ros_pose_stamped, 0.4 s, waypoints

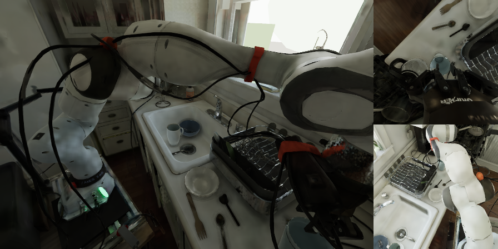R 301 -663 200, -1 1 -100, 81 58 -1, 36. Camera -3 -599 553, 58 60 -54, 72 -70 0
pose: {position: {x: 0.3006, y: -0.6633, z: 0.2001}, orientation: {x: -0.457, y: -0.889, z: -0.001, w: 0.007}}
gripper: {position: 0.0358}

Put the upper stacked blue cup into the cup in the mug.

pose: {position: {x: 0.3085, y: -0.6892, z: 0.1763}, orientation: {x: -0.441, y: -0.898, z: 0.000, w: 0.000}}
gripper: {position: 0.0364}
